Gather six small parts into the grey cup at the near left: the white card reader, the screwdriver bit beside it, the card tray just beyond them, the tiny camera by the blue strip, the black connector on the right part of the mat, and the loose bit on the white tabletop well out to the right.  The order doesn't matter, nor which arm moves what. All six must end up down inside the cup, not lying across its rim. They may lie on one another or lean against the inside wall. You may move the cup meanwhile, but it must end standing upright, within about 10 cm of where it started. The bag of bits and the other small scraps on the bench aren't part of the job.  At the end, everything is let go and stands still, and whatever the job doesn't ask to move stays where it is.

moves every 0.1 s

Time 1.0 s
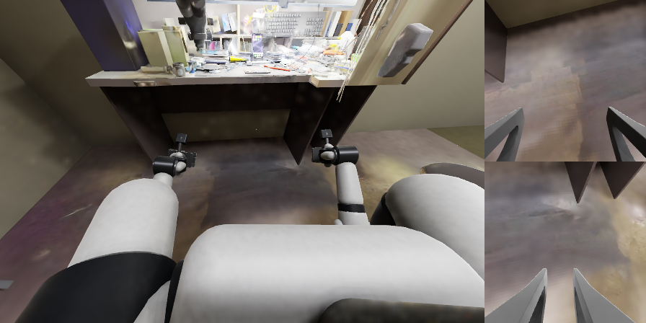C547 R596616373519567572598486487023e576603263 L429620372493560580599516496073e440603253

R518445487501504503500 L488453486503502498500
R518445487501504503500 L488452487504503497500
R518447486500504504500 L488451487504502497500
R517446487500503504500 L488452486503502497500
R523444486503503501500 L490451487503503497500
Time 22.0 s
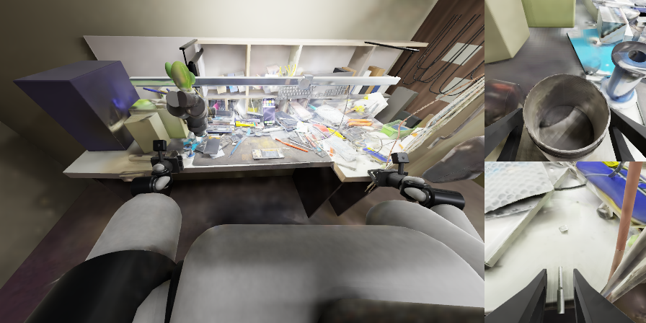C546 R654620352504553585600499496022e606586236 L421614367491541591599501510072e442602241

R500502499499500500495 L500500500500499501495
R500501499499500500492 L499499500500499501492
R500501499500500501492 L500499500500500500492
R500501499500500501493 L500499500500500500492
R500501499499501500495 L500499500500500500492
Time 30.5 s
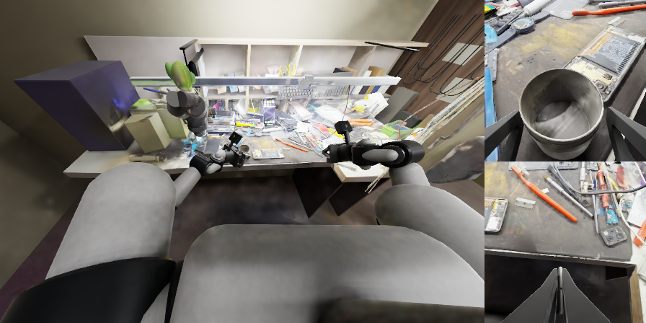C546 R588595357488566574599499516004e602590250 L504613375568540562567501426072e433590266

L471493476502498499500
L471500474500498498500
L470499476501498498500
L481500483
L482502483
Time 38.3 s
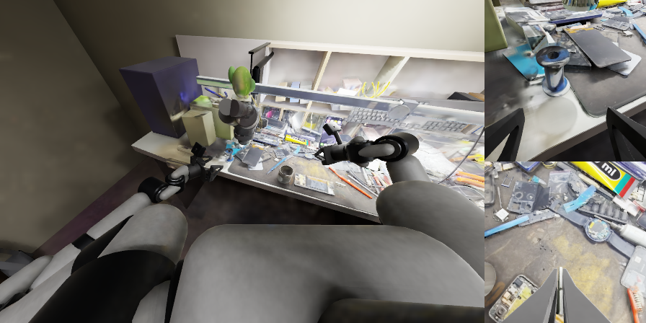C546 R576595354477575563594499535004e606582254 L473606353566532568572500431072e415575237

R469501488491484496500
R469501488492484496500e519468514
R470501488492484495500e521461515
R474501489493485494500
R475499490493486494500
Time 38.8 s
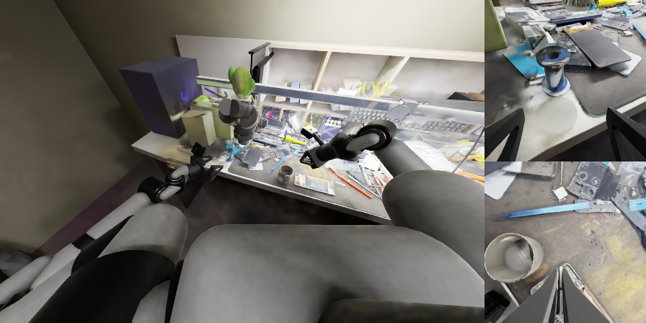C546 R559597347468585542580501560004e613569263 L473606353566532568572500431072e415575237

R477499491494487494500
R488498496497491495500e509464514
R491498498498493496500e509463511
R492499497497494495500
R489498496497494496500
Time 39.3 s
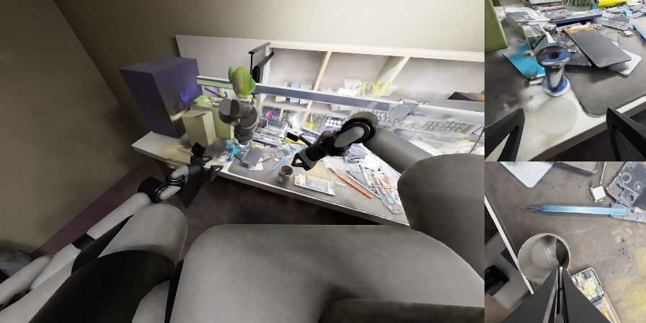C546 R551598343469590531570500572004e615556270 L473606353566532568572500431072e415575237

R491497499499495498500e500481510
R493498499499496499500e503476506
R498498500500497498500
R499498501500497497500
R494501497498497498500
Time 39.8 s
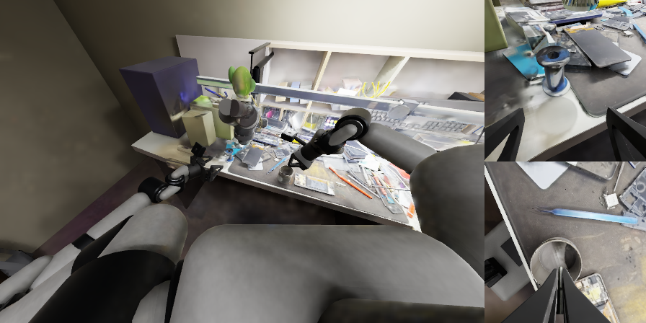C546 R547598342470592526565499576004e615550273 L473606353566532568572500431072e415575237

R494500497498497498500e499481507
R495499499499497499500e500475505
R501495503
R505496505
R502499502
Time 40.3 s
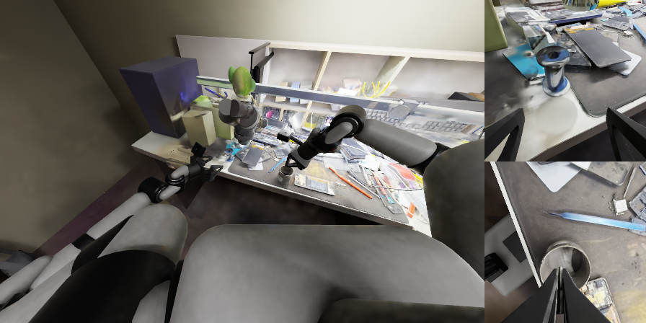C546 R545597342470592524562500579004e614546276 L473606353566532568572500431072e415575237

R502500501
hold
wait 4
R500508502
R500516505
R499513503
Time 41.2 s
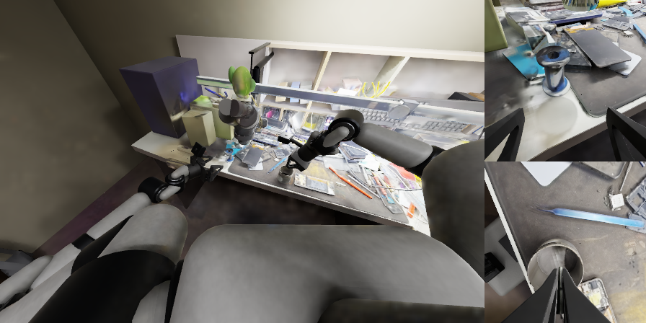C546 R547602343471593524562499578004e614546275 L473606353566532568572500431072e415575237

R496510500e499490502
R496509500e500487502
R502507503
R504501506
R500502502
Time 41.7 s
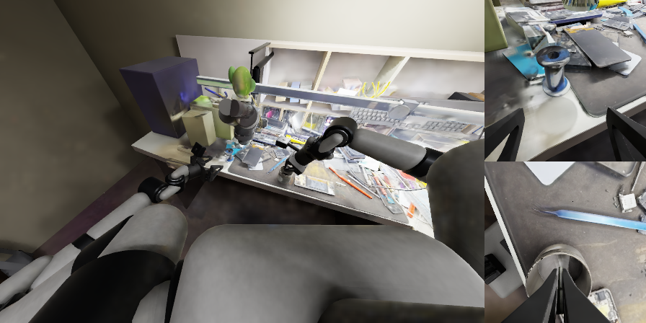C546 R546606343470592524562500578005e614545276 L473606353566532568572500431072e415575237

R499505500e499494501
R499506500e499494501
R501504502
R501503505
R500502503
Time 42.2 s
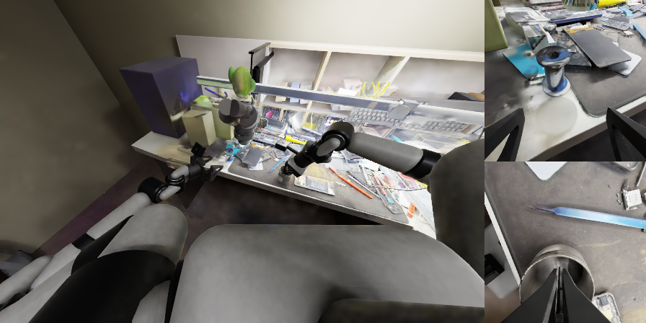C546 R546609343470592524562499578005e614544276 L473606353566532568572500431072e415575237

hold
R498499499
R498499499
R498499499
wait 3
R499499500500500500514
R500499500500500500507
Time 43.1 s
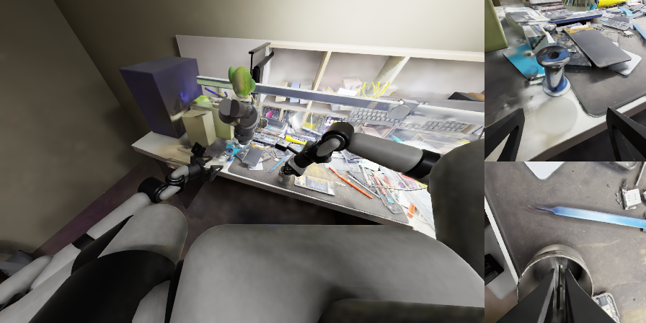C546 R546609343470592524562499578011e614544276 L473606353566532568572500431072e415575237

hold
hold
hold
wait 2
R501487500
R501476499501500501500
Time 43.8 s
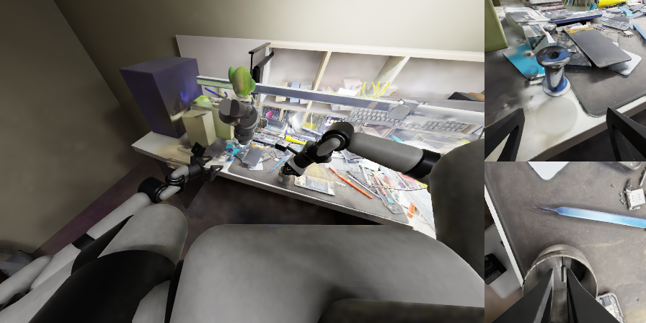C546 R545608342469592523562501579012e614544276 L473606353566532568572500431072e415575237

R502467510503503502500
R508465523505506502500
R506484531504508502500e495495509
R502501535503510502500e490509515
R496509532502509503500
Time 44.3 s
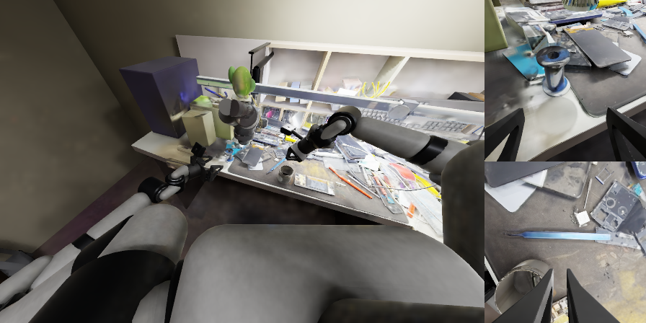C546 R548600355470590533571498570012e612542279 L473606353566532568572500431072e415575237

R489513527502508504500
R489515529502509503500
R488515528502508503500
R487512524502506503500
R490510521503506502500
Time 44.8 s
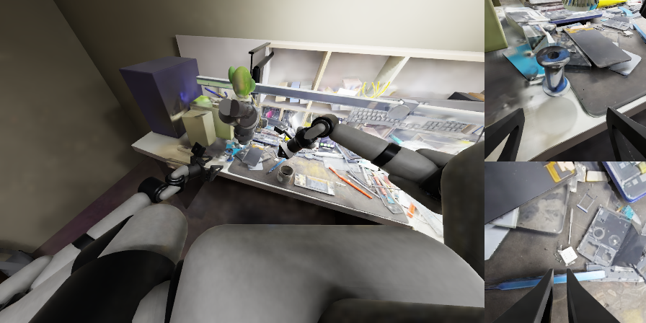C546 R544608368471587539580500560012e605552286 L473606353566532568572500431072e415575237

R493509519502505501500
R494507516502504501500
R496502511502503501500e492512503
R497502509e493512502
R499504507
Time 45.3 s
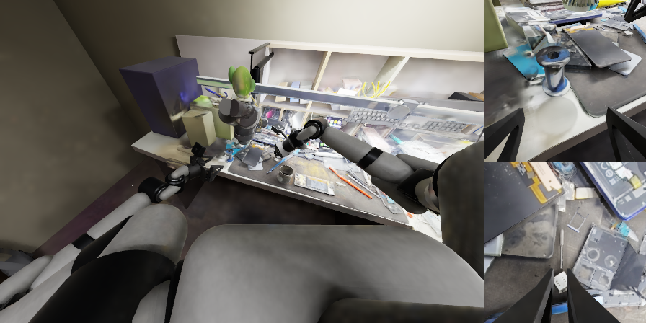C546 R542611373472586543583499555012e600558289 L473606353566532568572500431072e415575237

R498505506
R498504505500501500500
R497504506
R496504506501501500500
R499502505e494511500
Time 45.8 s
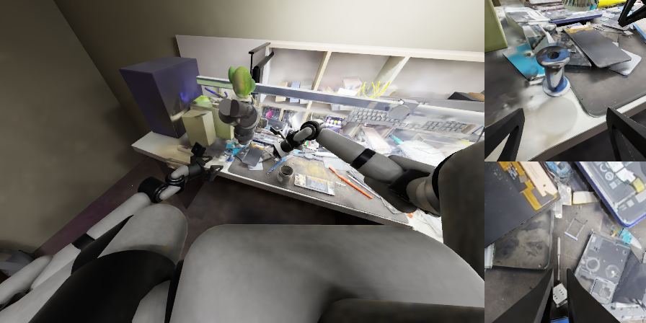C546 R541614376473586543584499554012e598560290 L473606353566532568572500431072e415575237

R498500503e496510499
hold
R498498500
R500497501
R500497501
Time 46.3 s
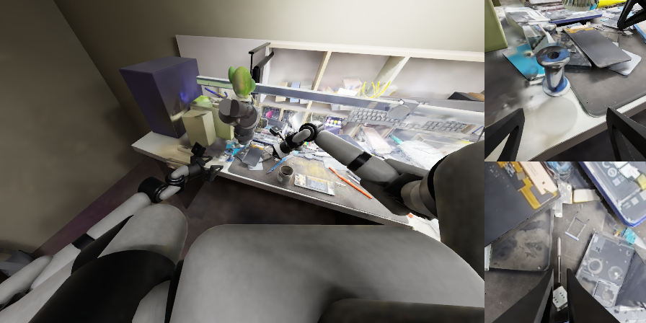C546 R541615376473586543584499554012e597563290 L473606353566532568572500431072e415575237

R500497501
R500498501
hold
hold
hold
R499502502
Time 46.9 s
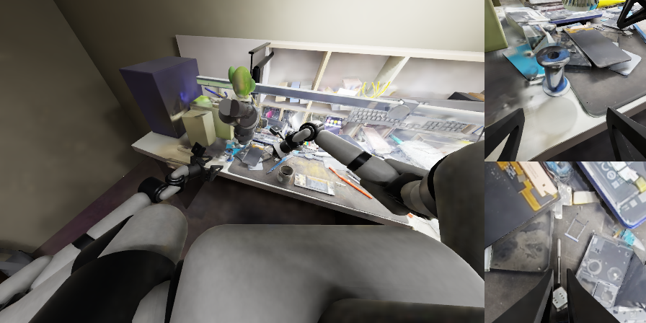C546 R541615376473586544584499554012e597563290 L473606353566532568572500431072e415575237

R497504505
R496505505
R497503503
R497503501e496510498
R498505500e496512497
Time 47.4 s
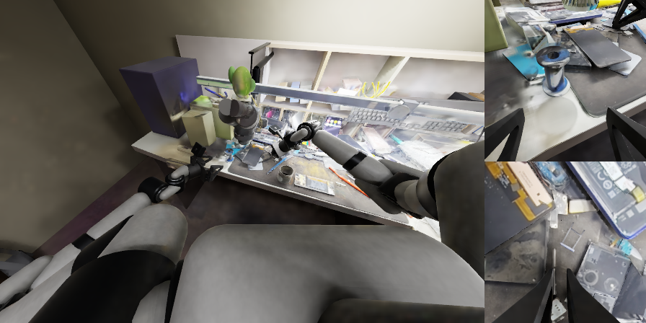C546 R540616379474586545584498554012e595565291 L473606353566532568572500431072e415575237

R498507497
R498507497
R499505499
R498506499e497510497
R498504499e497509497
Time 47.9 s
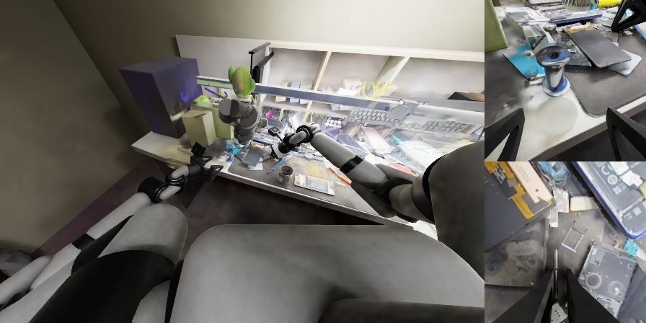C546 R540618379474586545584498554012e594568290 L473606353566532568572500431072e415575237

R499504497
R498502497
R498503497
R498503497
R498502497
R499502498
R499502498
R499501498
hold
R500501499500500501495
R500501499500500501495
R501501499500500500495
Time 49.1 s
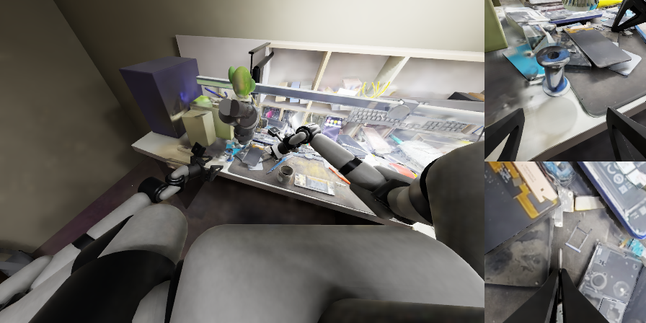C546 R539618378472585544584499554003e593569289 L473606353566532568572500431072e415575237

R501500501
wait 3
R501498500500501500506
R501496500
R501494500
R500492500
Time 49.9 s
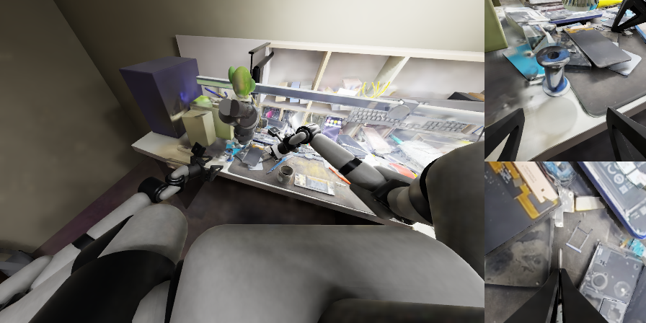C546 R539618378472585544584500554002e594569289 L473606353566532568572500431072e415575237

R502488498
R504485497e499505498
R505481497e500506497
R506482496
R502487498
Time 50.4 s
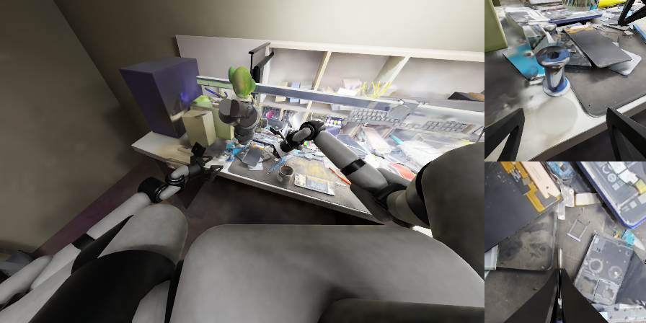C546 R540613375472586544584500554002e594571288 L473606353566532568572500431072e415575237

R502491502
R502494502
R502494502
R502494502
R502495502
R501496501
R501497501
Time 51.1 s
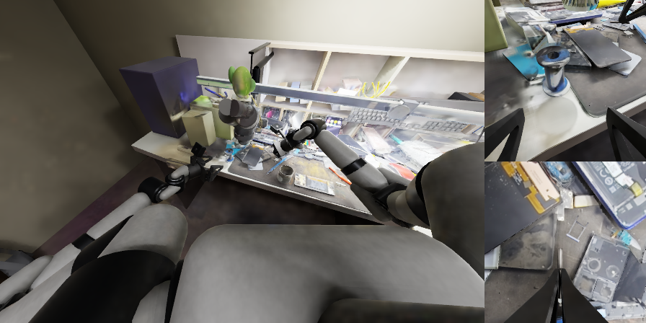C546 R540612376472585544584500554002e594571288 L473606353566532568572500431072e415575237

R501498501
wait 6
R503493490498497498500
R506488480496494497500
R510483473495493496500
R513483471494493495500
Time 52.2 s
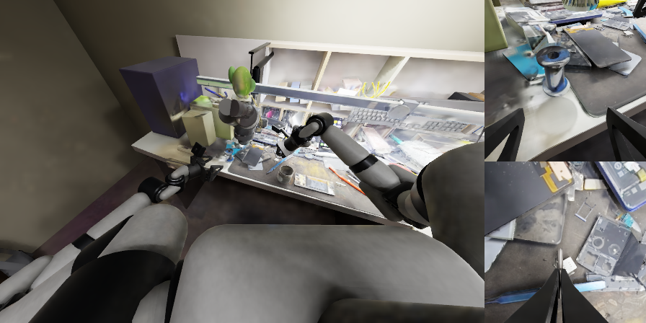C546 R543607368473589537580499560002e598567287 L473606353566532568572500431072e415575237

R511485473494493495500
R509485472494493496500
R509485468494492495500e519471493
R508486468495492495500e520466493
R508488469496493494500
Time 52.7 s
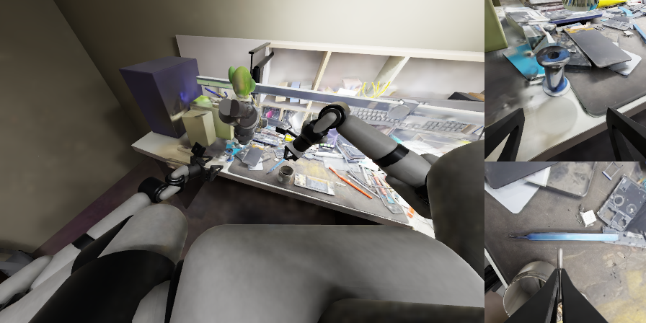C546 R547599353475594525572500570002e606556284 L473606353566532568572500431072e415575237

R504490467495493494500
R501495470495493495500e509474496
R501507481497495496500e509476495
R503513488498497497500
R502511494
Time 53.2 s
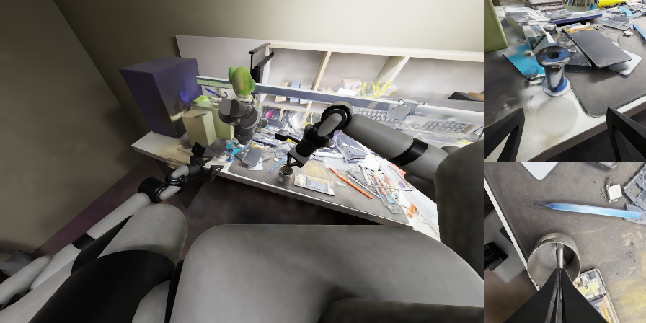C546 R547599343480596518565499576002e610548282 L473606353566532568572500431072e415575237

R500514494
R500515497e503486498
R500516497e503481498
R504506501
R504502505
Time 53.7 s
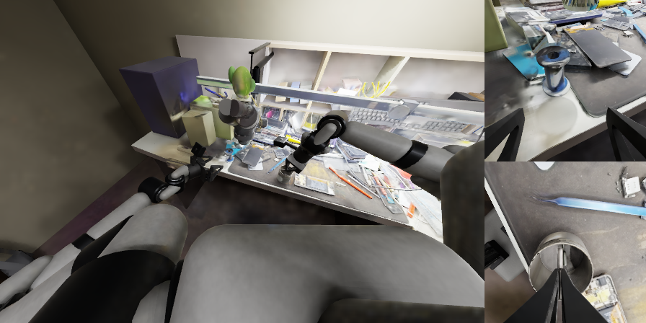C546 R547605342480596517564500576002e610545281 L473606353566532568572500431072e415575237

R501506501e500488500
R500509500e500485500
R503507500
R503505503
R502506500
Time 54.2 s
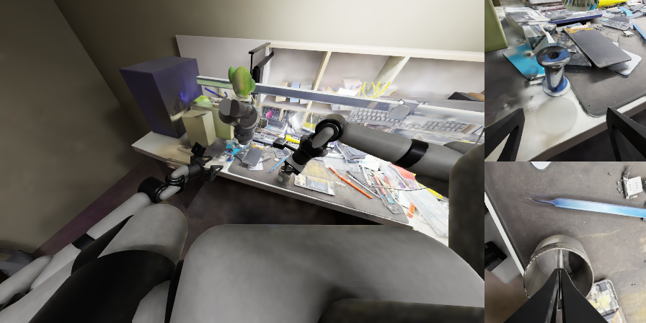C546 R547607342480596518564499576002e610542281 L473606353566532568572500431072e415575237

R501505499e500493500
R500504498e500493500
R502501499
hold
hold
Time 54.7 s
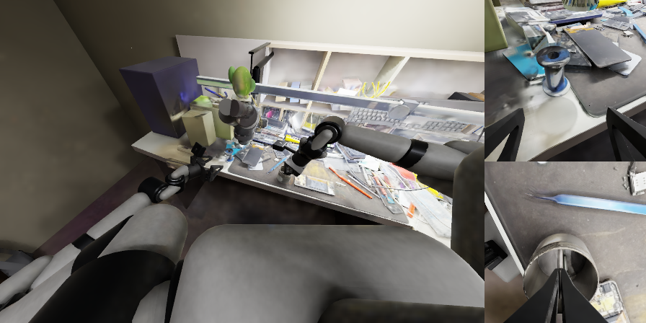C546 R547609341480597517564500577002e610541281 L473606353566532568572500431072e415575237

hold
hold
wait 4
R500500500500500500514
R500500500500500500508
hold
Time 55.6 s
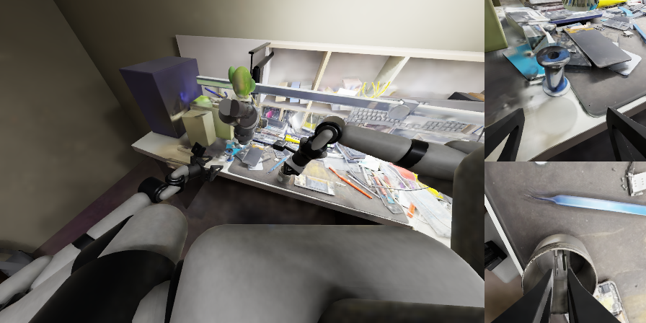C546 R547609342480596517564500576012e610541281 L473606353566532568572500431072e415575237

hold
hold
hold
hold
R500487499501500501500
R501475499503500503500
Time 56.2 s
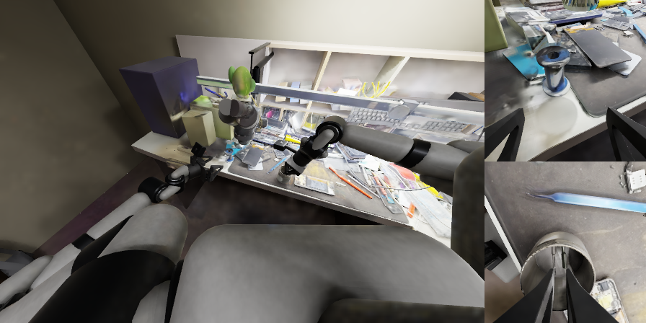C546 R548607341480596518565500576011e611539281 L473606353566532568572500431072e415575237

R501467507504496504500
R501466516503491504500
R501483526502487501500e495483506
R500499531500484499500e489490514
R496510531499482498516
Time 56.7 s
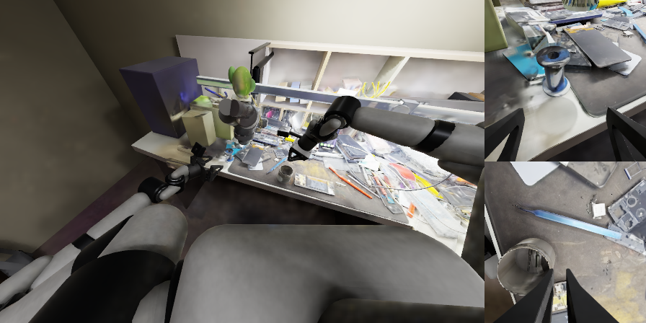C546 R550600352474595515549499587014e610532282 L473606353566532568572500431072e415575237

R489511528499481499516
R488512528500482498509
R488512527500483498500
R489508515499489499500
R490508511500492500500
